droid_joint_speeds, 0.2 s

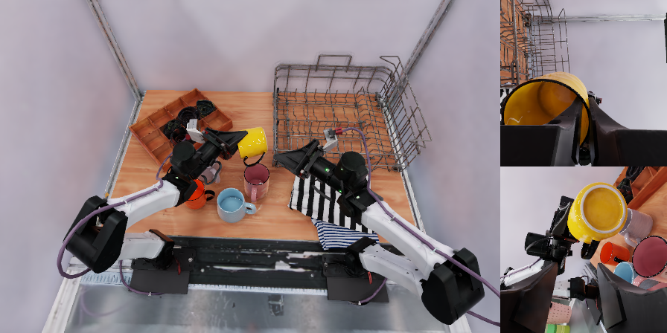R joints 32 52 30 23 -21 65, 232 -55 273, 60 80 0, 33 -25 -91, 49. L joints -30 70 30 47 9 -92, 308 57 284, 77 -62 11, -8 8 99, 8. Camera -199 11 928, 52 3 -85, 4 -100 -1

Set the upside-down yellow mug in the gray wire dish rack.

[0.05, 0.05, 0.02, 0.06, 0.05, 0.03, 0.44, -0.05, -0.03, -0.02, 0.06, -0.08, -0.03, 1.00]
